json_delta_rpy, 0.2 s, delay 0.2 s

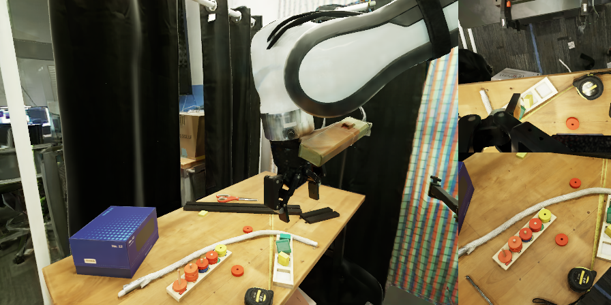R 332 88 266, -10 -19 -98, 12 97 -20, 87. Camera 125 470 495, 72 -65 -24, -68 -74 -2

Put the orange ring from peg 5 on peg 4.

{"arm": {"position": {"x": 12.8, "y": 9.3, "z": -2.2}, "rotation": {"roll": 1.9, "pitch": 0.9, "yaw": 6.3}}}
